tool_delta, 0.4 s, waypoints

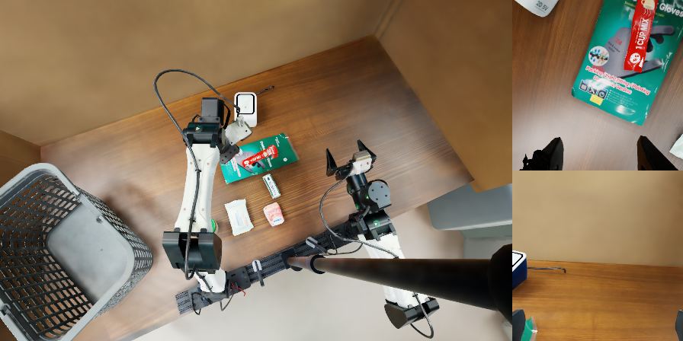R 279 731 321, -24 -2 97, 96 -12 24, 101. L -95 732 322, 10 95 30, 63 18 -76, 45. Camera 936, 0 95 32, 100 0 0

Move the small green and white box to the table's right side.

R492482498502485499500 L393451378536493461501
